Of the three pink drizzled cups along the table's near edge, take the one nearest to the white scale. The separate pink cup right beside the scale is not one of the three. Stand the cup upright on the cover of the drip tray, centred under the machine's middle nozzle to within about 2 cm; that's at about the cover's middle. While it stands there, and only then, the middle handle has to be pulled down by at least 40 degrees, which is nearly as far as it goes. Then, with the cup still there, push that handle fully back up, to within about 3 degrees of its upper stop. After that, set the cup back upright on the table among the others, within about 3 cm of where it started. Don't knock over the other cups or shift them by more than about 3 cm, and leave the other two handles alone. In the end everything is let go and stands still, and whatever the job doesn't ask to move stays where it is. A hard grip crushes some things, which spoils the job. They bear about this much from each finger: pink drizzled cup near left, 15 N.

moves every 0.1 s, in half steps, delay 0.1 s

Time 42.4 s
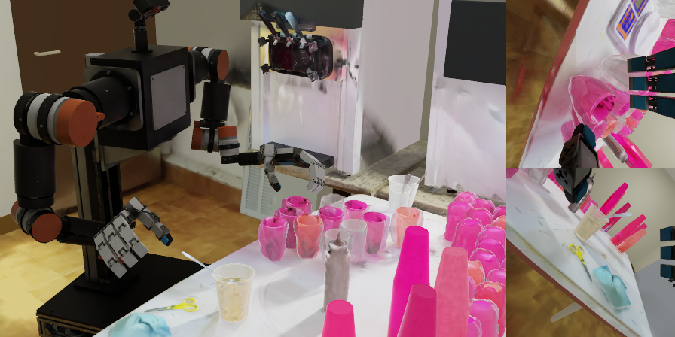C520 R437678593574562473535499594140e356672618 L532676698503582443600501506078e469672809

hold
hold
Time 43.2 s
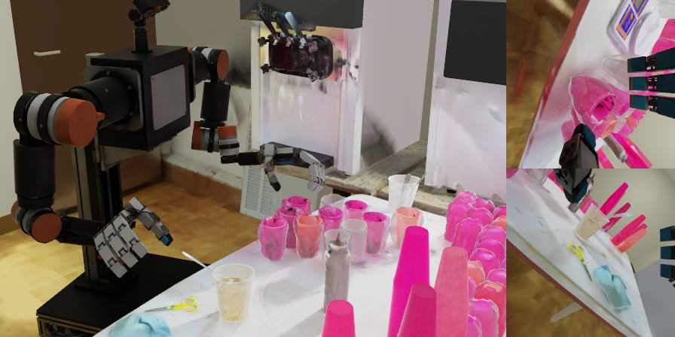C520 R437678593574562473535499594140e356672618 L532676698503582443600501506078e469672809

hold
hold
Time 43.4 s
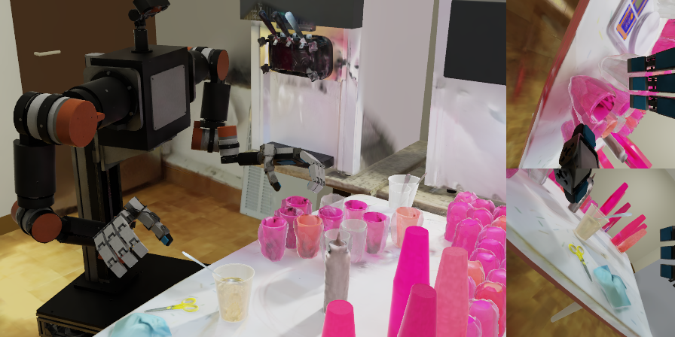C520 R437678593574562473535499594140e356672618 L532676698503582443600501506078e469672809

hold
hold
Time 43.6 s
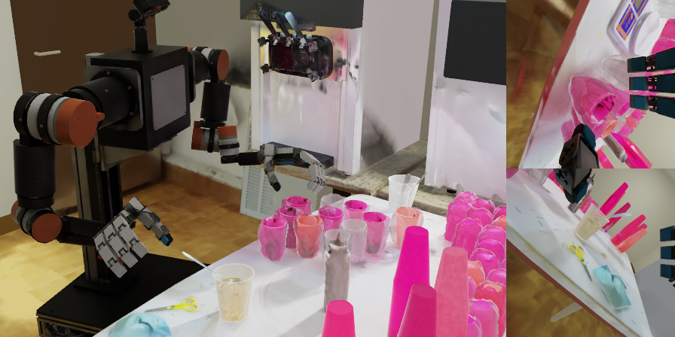C520 R437678593574562473535499594140e356672618 L532676698503582443600501506078e469672809

done
